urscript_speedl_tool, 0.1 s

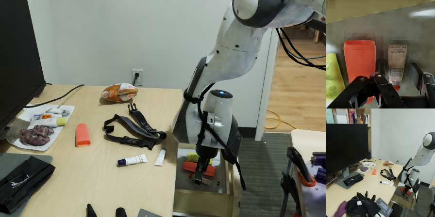R 129 823 910, -12 99 4, -34 -1 -94, 42. Camera 631, 0 51 86, 100 0 0

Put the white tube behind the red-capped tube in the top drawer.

speedl(in_tool([-0.007, -0.007, -0.128, 0.00, 0.00, 0.00]), a=5)
rq_move(133)
